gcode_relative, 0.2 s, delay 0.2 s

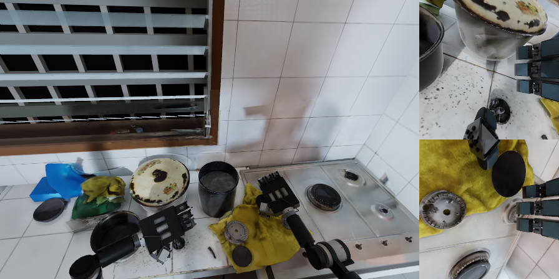R 571 -263 62, 16 -27 -95, -90 36 -26, 64, tips -110 -54 138, -131 -139 134, -98 -148 135, -73 -166 130. L 418 138 68, 34 30 -89, 91 -37 22, 67, tips -110 58 136, -127 135 137, -100 152 137, -75 171 129. Base. Camera 39 2 823, 79 0 -61, 0 -100 1

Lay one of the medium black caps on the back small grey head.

T1 G91 G1 X44.0 Y-6.8 Z9.7 A1.1 B1.9 C-4.1 S62.0
T1 M100 (index) 0.7 1.0 -0.5
T2 G91 G1 X0.0 Y0.0 Z0.0 A0.0 B0.0 C0.0 S65.6
